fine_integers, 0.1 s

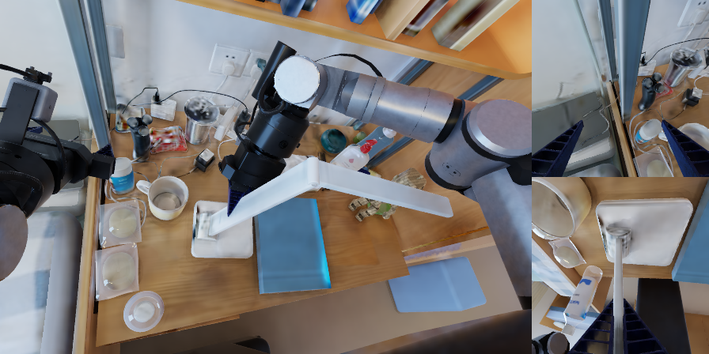R 308 46 176, -42 27 -87, -20 -96 -20, 11. L 441 319 215, 78 -22 -58, -26 -96 0, 103. Camera 142 205 696, 39 -39 -83, -17 -92 36
30829,4648,17573,-28144,2129,6552,1062,44062,31909,21484,26666,-3569,13648,10340

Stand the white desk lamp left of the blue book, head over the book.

30890,4530,17129,-28249,2045,6555,0,44062,31909,21484,26666,-3569,13648,10340
